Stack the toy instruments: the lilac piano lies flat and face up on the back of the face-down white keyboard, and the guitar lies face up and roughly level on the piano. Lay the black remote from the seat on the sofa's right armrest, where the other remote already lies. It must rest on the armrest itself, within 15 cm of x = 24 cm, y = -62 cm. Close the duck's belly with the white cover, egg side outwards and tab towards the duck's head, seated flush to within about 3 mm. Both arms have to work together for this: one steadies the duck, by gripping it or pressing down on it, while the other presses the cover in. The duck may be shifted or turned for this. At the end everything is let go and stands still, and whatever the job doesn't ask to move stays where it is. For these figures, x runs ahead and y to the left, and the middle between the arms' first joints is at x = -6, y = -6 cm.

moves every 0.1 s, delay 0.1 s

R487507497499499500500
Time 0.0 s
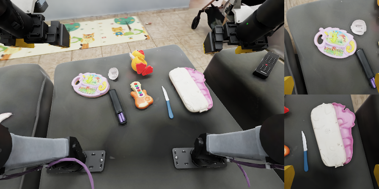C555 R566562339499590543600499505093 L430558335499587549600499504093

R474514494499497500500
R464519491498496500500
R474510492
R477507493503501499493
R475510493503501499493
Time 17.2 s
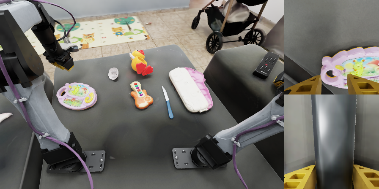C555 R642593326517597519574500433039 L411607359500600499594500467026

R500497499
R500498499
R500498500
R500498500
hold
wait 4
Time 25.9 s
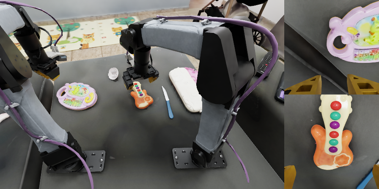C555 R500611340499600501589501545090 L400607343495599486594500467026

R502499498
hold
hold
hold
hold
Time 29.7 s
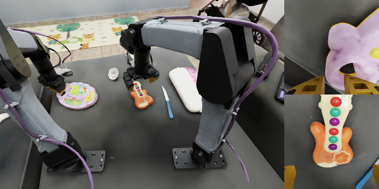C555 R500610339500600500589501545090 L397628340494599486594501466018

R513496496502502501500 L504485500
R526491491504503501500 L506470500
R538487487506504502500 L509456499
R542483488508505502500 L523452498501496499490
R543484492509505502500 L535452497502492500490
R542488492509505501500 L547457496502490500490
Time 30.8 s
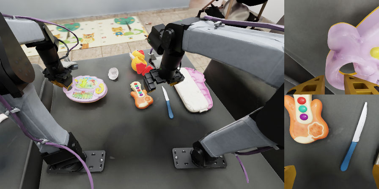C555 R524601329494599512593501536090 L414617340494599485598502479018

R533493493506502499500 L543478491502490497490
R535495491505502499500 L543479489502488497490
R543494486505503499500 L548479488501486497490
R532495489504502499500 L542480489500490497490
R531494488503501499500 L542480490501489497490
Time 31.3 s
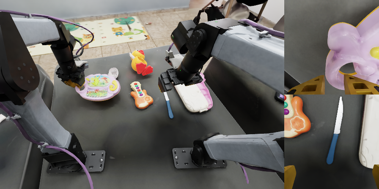C555 R537595327493597523595500530090 L430614339496599486599502488018

R533497485502501499500 L542480488501487497490
R541496482502503499500 L549479487501487497490
R530497484 L540480488501490497490
R526497484501500501500 L540481488500489497490
R527499483501499502500 L541482487500487497490
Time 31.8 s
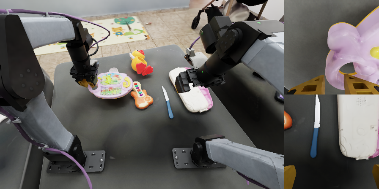C555 R549591323496596529597496525090 L444612337498599487600502499018

R534497481502501503500 L547481487500486497490
R523498484 L540481488501489497490
R520497485502497503500 L539480489501488496490
R521497485502497503500 L540479490502487497490
R530494483504499504500 L547478490502487497490
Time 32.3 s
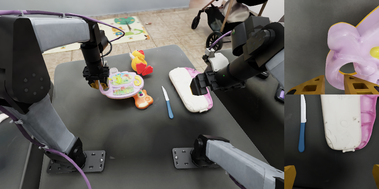C555 R563588319497594534598497518090 L458612335500599485599502511018

R519495487503497503500 L540478492503490496490
R517492489504495504500 L539477495503489496490
R518489491506495504500 L541477497503487496490
R529485489508498504500 L548477497504486496490
R518488494506496503500 L541480496502489496490
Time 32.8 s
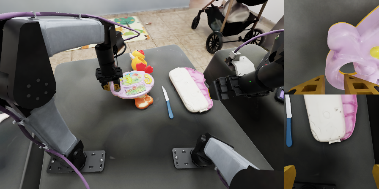C555 R577585312499592538599497510090 L473609333502599487598501522018

R516489495506494504500 L540484495501489497490
R518489494507494504500 L541486497501487497490
R529487490508498504500 L548487497501486497490
R519490495507496504500 L540488496500490497490
R505493501506494503500 L541488497500489497490
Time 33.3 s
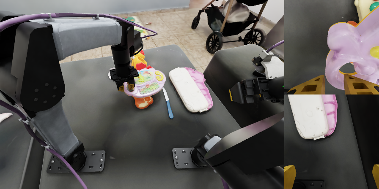C555 R590581308500590543600498506090 L488608330504599488595500532018

R494496504505493503500 L542488498501488497490
R492496504504495503500 L549488497501487497490
R494496504504497503500 L541488495501490497490
R495496504504498503500 L541488496501489497490
R496497503504499503500 L542489497501488497490
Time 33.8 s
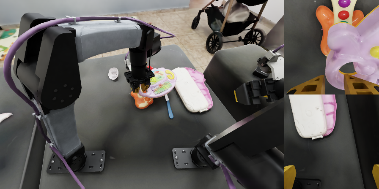C555 R589581308496589545599498511090 L501608329505599489590500543018

R496497503503499502500 L550489497501488497490
R498499501 L540490495501491497490
L540490494500490497490
L540489494501488497490
L549489496501488497490
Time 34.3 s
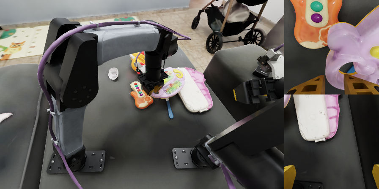C555 R588580309494588547599500512090 L516609329507599491585499553018

L540489494501491497490
L539490493500490497490
L539490492500489498490
L547490493501488498490
L538490492500491498490
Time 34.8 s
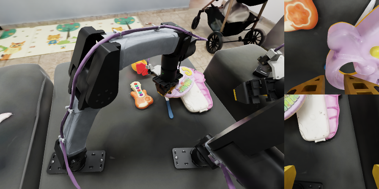C555 R588580309494588547599500512090 L532609328511599493578496562018

L535493490500490499490
L534495491499488500490
L539496493500487499490
L533497491500490499490
L519503489500494500490
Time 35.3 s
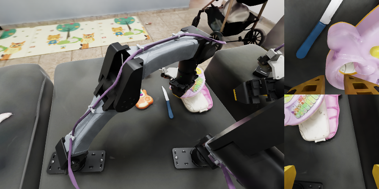C555 R588580309494588547599500512090 L548612327514599494570494571018

L508507491500496501490
L505509495
L508510497
L512506499502499497490
L515504500503500496490
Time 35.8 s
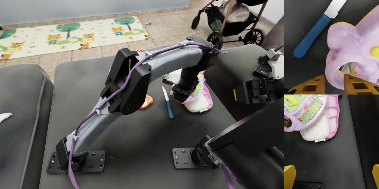C555 R588580309494588547599500512090 L547617325509599492568500574018

L514505499503500496490
L513507498503501497490
L512507497502501497490
L513504498503501496490
L513502498503501497490
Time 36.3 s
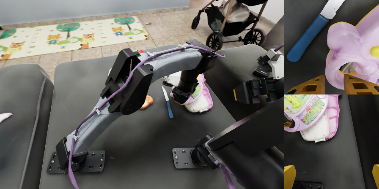C555 R588580309494588547599500512090 L548620325510599492567499574018

L512499498503501497490
L510498498502500497490
L510497498502500497490
L509497498502500498490
L509497498
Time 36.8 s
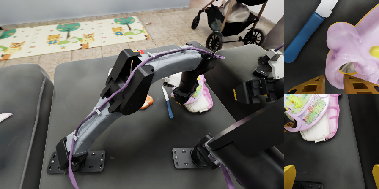C555 R588580309494588547599500512090 L549621325511599493567498574018

L508497498
L507497500
L505497502
L503497504
L502497504
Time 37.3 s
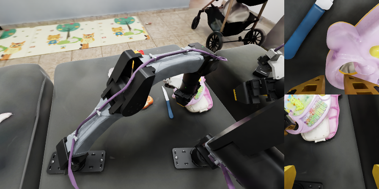C555 R588580309494588547599500512090 L550621323512599493568497574018

L502497504
L501498503
L500499502
L498500501
L498501500
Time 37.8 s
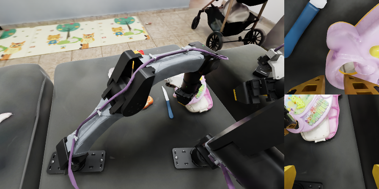C555 R588580309494588547599500512090 L551620324513599494567495574018

L498501500
hold
L498501500
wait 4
L498501499500501500514
L499500499500501500509
L499500499500500500507
L499498499
L498498499
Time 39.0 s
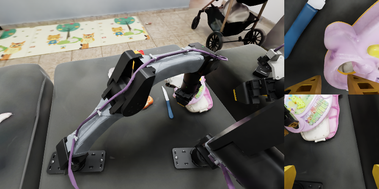C555 R588580309494588547599500512090 L552621325513599495567495574026

L498498499
L499498499
L498481499500500499500
L497466499501500498500
L496452499501500497500
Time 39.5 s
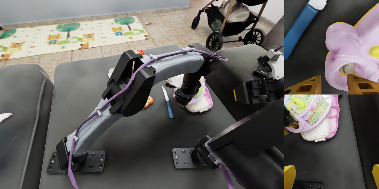C555 R588580309494588547599500512090 L551620324513599495567495574026

L496456498501501497500
L481460497502504501500
L466466497502508506500
L461468498503509507500
R487504505498498500500 L453472501505511507500
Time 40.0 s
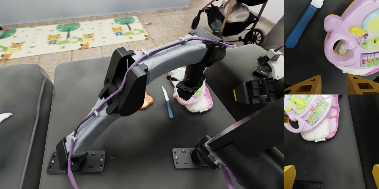C555 R588580309494588547599500512090 L549607325515599498571490570026

R475508509496497499500 L448479502506512508500
R465511513495496498500 L446482504507514507500
R477507510496499498500 L465484507507511503500
R481507511496502498500 L469484509508512501500
R481509514496503497500 L468485510509513501500
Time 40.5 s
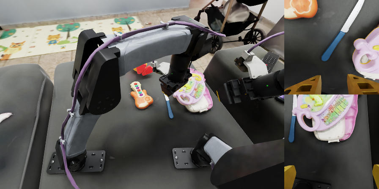C555 R576584311491591540598501520090 L531601325506600502579494561026

R471512517495501497500 L460486509510514502500
R482507513498503497500 L470485510509511500500
R484506514498505497500 L471483512510512500500
R482508516498505496500 L469484512510513500500
R471510519497501496500 L461486510510514502500
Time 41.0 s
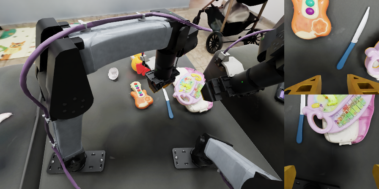C555 R563588315490594533596501527090 L516598326504599509587492549026

R481508516498504497500 L470487510509511501500
R483508518498506497500 L471485511510512501500
R479510520497505497500 L469486511510514502500
R469512521496501496500 L460487510510515503500
R478509518498502497500 L470487510509512502500
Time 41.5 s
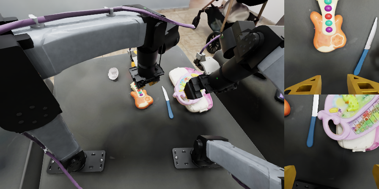C555 R551593318491596525595501532090 L501594327502599516593492537026

R479508519499504497500 L470485510509512502500
R476507521500503497500 L469486511510514502500
R467510523498500497500 L460487511510515503500
R475505521 L470488510509512502500
R474502524502502498500 L472486510510513502500
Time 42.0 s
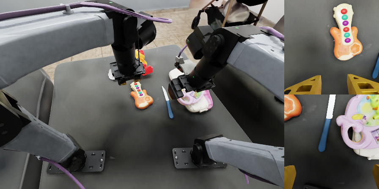C555 R540599321494599515594501534090 L486590329502597524597492525026

R470500525502501498500 L470487511510514503500
R462503527501498498500 L462487511510515504500
R471502523 L471487510509512502500
R472503522501500499500 L473486510510514502500
R468503523500500499500 L471487510510515503500
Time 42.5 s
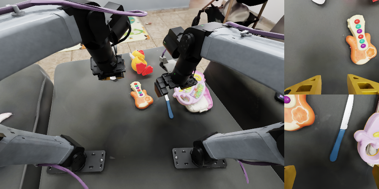C555 R530602326495599511593500537090 L473586330502595532599494511026

R460506525499498498500 L463487511510516503500
R469505520 L476488510509514502500
R469505518500499499500 L478487510509516501500
R467505519499499499500 L476487510509518501500
R462507520498497498500 L470486511510517501500
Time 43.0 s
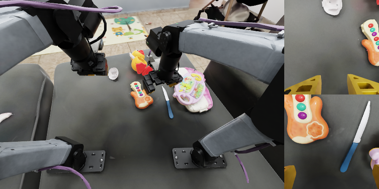C555 R518605332496600507592501540090 L458583331501592538600499500026

R469507515498497498500 L478486510510515500500
R474507511498498498500 L495489509508514499500
R477505510498499498500 L505493508506512498500
R477505509497499498500 L508495508505508498500
R480506506496498498500 L506495508504505498500
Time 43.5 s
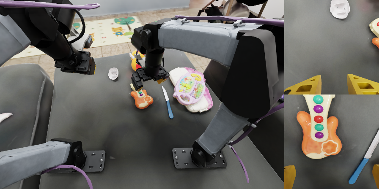C555 R507608337497600505590501543090 L451581332503591542599501489026

R485505502496499498500 L506494508505504497500
R487504500496499498500 L506494509505503497500
R488504500496499498500 L505494508504502497500
R487505500496498498500 L503496505503501498500
R487506499496498498500 L501497503
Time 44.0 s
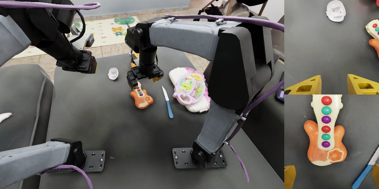C555 R503609340498600504590500544090 L452581333506589544599500486026

R487505498496499498500 L500497502
R490504497496499498500
R492503497496499498500
R495503496497500498500
R495503496497500498500
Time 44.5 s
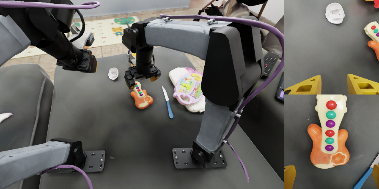C555 R501610340498600503589500545090 L452580334507589545599499486026

R495503496497499498500
R495503496497499498500
R496503497497499499500
R498502498
hold
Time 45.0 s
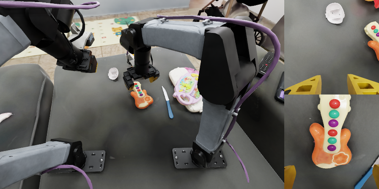C555 R500610339500600501589500546090 L452580334507589545599499486026

hold
hold
hold
hold
hold
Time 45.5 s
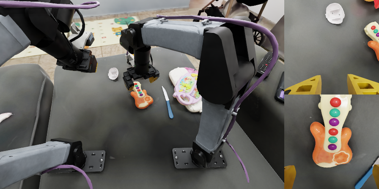C555 R500610339500600500589500546090 L452580334507589545599499486026

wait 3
R500515500
R499529499
R499539498
R498535499
R495529503
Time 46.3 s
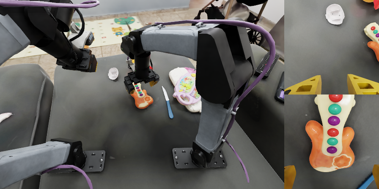C555 R502619337502600497589500546090 L452580334507589546599499486026

R494524505503501502500
R495524503503500502500
R497524501
R497521500
R497518501
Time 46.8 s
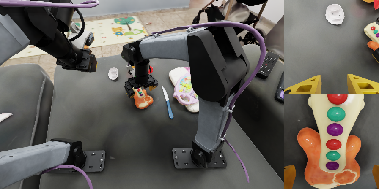C555 R501625338501600498589500545090 L452580334507589546599499486026

R497516501
R498516500
R498516500
R498515499
R499513499
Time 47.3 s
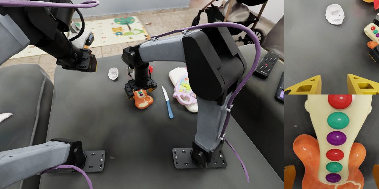C555 R500629339500600499589500545090 L452580334507589546599499486026

R499510498
R499508498
R500507498
R500507498
R500507498
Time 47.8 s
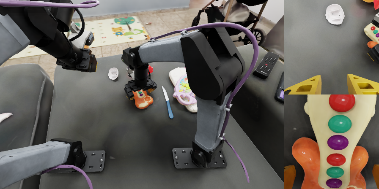C555 R500630339500600500589500545090 L452580334507589546599499486026

R500506498
R499503500
hold
hold
hold
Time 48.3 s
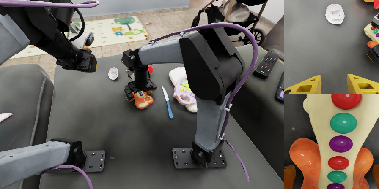C555 R500631338499600500589500546090 L452580334507589545599499486026

hold
hold
R501500500500501499460
R501500500500501499460
R501500500500500499460
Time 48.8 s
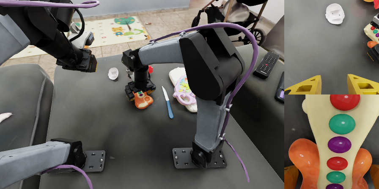C555 R500631338499600500589500545084 L452580334507589545599499486026

R501500500500500499460
R501500500500500499460
R503485500 L501507508497504501511
R505470500 L503513517494508501511
R506456500 L504519525492512501506
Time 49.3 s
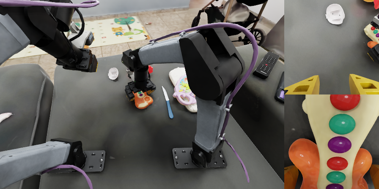C555 R500631338500600499589500545084 L452580336507589544599500485036

R505459501 L506518519493511500500
R516456502 L508518519493513500512
R528454501503499502490 L509515522494515499512
R536448504504499503490 L509519528493516499505
R530455504505498504490 L508518519493513499500
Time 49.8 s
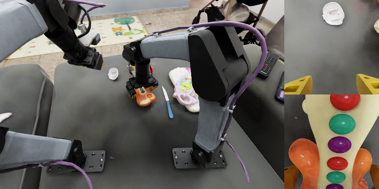C555 R505621339500600499590500544084 L452586345510594534596500473048

R532461502504497503490 L509519518493513499511
R535465499503496502490 L509517520493514498512
R542464499503496501490 L509521524491516498506
R535469498503496501490 L507521515491513499500
R535470497503495501490 L508522512490513499511
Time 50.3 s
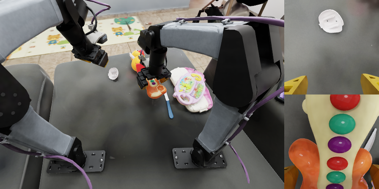C555 R517610342498600503590501543084 L454592355513596526592499460059

R538472496503495501490 L509521513490514499511
R544470497504495501490 L509523519489516499506
R537473497504496502490 L508523512489513498500
R536475496504495502490 L508525509488513498512
R537478496503494502490 L507524509487513498512
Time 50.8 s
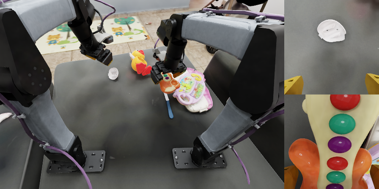C555 R530604344497600506590500544084 L455597363514597517586497448076

R544478496503494502490 L508526515486515499506
R534480496503495502490 L507525507487512498500
R532483495504494503490 L507527504486513499511
R533486495505493503490 L507526503485514499511
R540487497505494504490 L508527512485515499506
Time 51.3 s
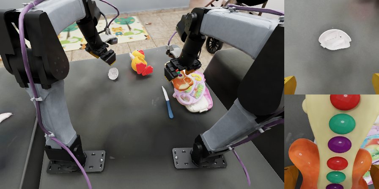C555 R544602345497600506589500546084 L456602373514599508578494438092

R532487498506495503490 L508527503485512498500
R529493500506494503490 L507523490486508498500
R528499501507493504490 L506516481487506498500
R532502503508494504490 L506511483490504498500
R525498506509495503490 L507511487492503497500
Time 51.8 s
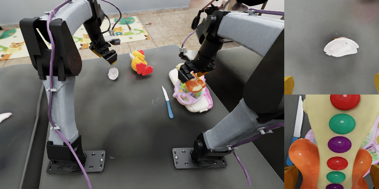C555 R560605344495600505589502546084 L456606377514599501573491432092

R511502507509494502490 L507512488492503497500
R501506507509494502490 L506512490493502498500
R499510505507495502490 L504512492494501499500
R499507506508497502490 L502509495496501499500
R500503509508497502490 L501505496
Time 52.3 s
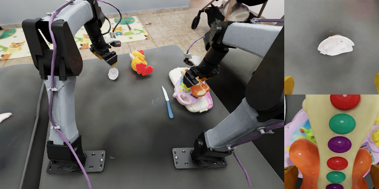C555 R563611343495600505588502548084 L457608374516599496571486431092

R500501509508497502490 L501503497
R500500509508497502490 L500503497
R499501507506498502490
R500502506506498502490
R500502505505498502490 L500498501
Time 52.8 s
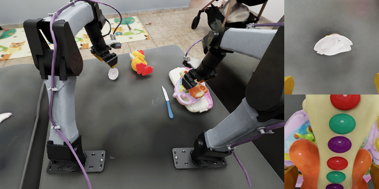C555 R563614344495600508587501549084 L457609373516598494571484431092

R500501505505498502490 L500498502
R500498505505498502490 L500498501
R500497504504498502490 L500498501
R500496504504498502490 L500498501
R500496504504498502490 L500498501
